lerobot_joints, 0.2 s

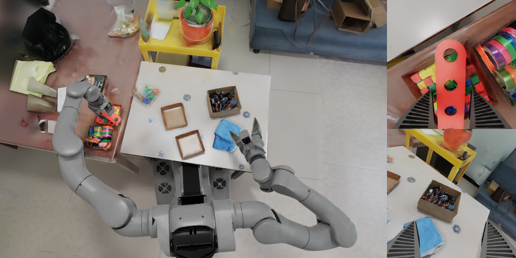R joints -138 -62 66 -168 113 -62 -56, 378 -266 248, 79 0 -61, 30 -88 38, 119. L joints -9 51 116 -54 8 -36 -61, 589 455 54, 9 11 -99, -75 66 1, 68. Camera 31 -15 1329, 31 -1 -95, -8 -100 -1
{"right_j1.pos": -138.0, "right_j2.pos": -61.6, "right_j3.pos": 66.0, "right_j4.pos": -167.8, "right_j5.pos": 113.4, "right_j6.pos": -61.9, "right_j7.pos": -56.5, "right_grip.pos": 99, "left_j1.pos": -8.5, "left_j2.pos": 51.4, "left_j3.pos": 116.1, "left_j4.pos": -54.1, "left_j5.pos": 8.5, "left_j6.pos": -35.7, "left_j7.pos": -61.2, "left_grip.pos": 57}

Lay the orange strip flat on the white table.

{"right_j1.pos": -138.0, "right_j2.pos": -61.6, "right_j3.pos": 66.0, "right_j4.pos": -167.8, "right_j5.pos": 113.4, "right_j6.pos": -61.9, "right_j7.pos": -56.5, "right_grip.pos": 100, "left_j1.pos": -8.6, "left_j2.pos": 51.1, "left_j3.pos": 116.1, "left_j4.pos": -53.6, "left_j5.pos": 8.2, "left_j6.pos": -35.8, "left_j7.pos": -61.2, "left_grip.pos": 53}
